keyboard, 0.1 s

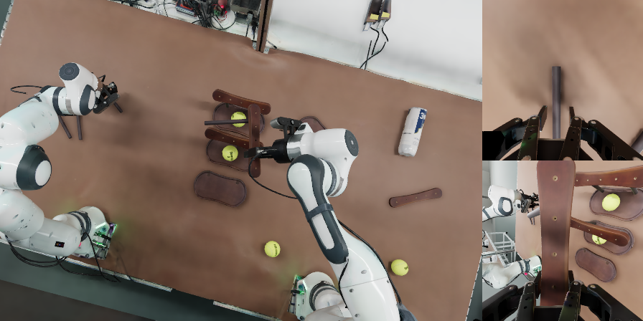R 42 1031 77, -69 72 -3, 72 69 3, 40. L -593 1415 364, -1 100 -1, -78 -1 -62, 36. Camera 1436, 1 100 6, 100 -1 0

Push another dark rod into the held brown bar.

R> x40 L> x1
